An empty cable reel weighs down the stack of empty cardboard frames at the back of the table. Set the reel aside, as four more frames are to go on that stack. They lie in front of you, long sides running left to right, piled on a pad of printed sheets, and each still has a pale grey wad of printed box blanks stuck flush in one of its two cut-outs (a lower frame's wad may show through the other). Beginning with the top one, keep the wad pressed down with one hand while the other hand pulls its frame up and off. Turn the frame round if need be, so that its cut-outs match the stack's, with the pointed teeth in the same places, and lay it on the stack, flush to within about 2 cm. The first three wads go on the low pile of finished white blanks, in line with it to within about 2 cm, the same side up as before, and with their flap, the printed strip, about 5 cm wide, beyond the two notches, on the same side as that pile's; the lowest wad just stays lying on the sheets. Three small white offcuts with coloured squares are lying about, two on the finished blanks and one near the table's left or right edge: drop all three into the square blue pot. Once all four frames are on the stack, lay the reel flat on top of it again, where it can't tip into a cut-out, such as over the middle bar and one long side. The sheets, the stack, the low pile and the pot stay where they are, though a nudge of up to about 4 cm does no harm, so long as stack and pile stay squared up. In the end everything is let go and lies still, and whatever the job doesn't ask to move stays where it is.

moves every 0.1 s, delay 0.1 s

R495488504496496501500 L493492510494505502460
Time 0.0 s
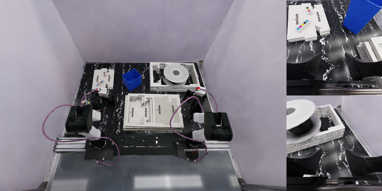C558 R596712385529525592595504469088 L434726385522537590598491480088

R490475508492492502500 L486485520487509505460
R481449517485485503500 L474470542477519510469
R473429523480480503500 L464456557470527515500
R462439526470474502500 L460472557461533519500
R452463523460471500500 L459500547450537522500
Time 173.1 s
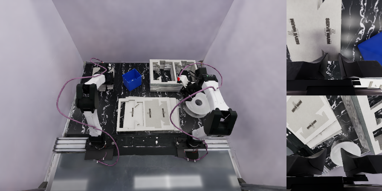C558 R572694369460588524554501584054 L430723419495582557600501507038

L502496505
L501496504
L501496503
L500496502
L500496502
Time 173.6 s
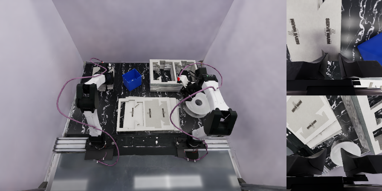C558 R572694369460588524554501584054 L430722420495581558600501507038

L501497502
L501497502
L500497502
L501497502
L501497502
L500497502
L501497502
L500497501
L500497501
L501497501501500500523
L500498501501500500523
L500498501501500500522
L500503495
L500507489495500500500
L500508488494500500500
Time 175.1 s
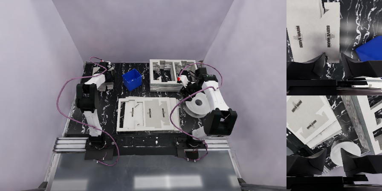C558 R572694369460588524554501584054 L430720424495578563600500508060

L500508489495500500500
L500500489495500500500
L500492492496500500500
L500478494
L500461498
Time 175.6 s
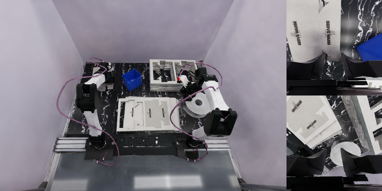C558 R572694369460588524554501584054 L430721421495581559600501508060

L512455489502505500470
L524456475502510500470
L543471455502518500478
L559489440501525500500
L569507431499530500500
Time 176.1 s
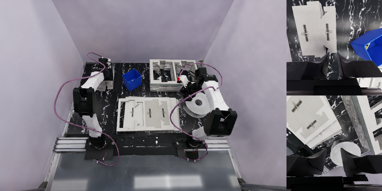C558 R572694369460588524554501584054 L435707415499579562600501501030

L570513434500531500500
L567510441503530499500
L567506443505530498500
R487503501501497500500 L567505443505530498500
R475507503501494501500 L567505442505530497500
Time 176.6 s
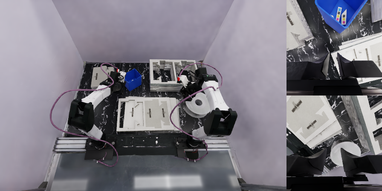C558 R572694369460588524553501584054 L460710388520580557594501466030

R451513507501490502500 L566507441504529497500
R434520511501487502500 L565509440503529497500
R423526514501486503500 L564509440503528498500
R421527516501487503500 L564510439502528497500
R423526518503488503500 L562510439502527497500
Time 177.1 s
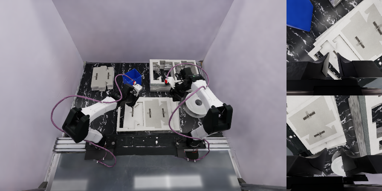C558 R550699371454588515535502594054 L485712364542577548575501433030

R423523520504489503500 L559510440502525497500
R421518524505489504500 L551509449502521497500
R418514528506488505500 L544510456501518497500
R419513527506488506500 L530513471500511499500
R420514524505488506500 L521514480499507500500
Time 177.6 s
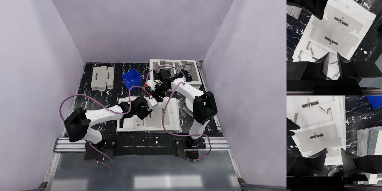C558 R519709375450586504515504599054 L506712342558574533549501413030

R430513519504489505500 L511510490500503500500
R438510515503490505500 L507507495
R455505511503493505500 L505505498
R468501508502495505500 L504506498
R482499505502497504500 L503506498
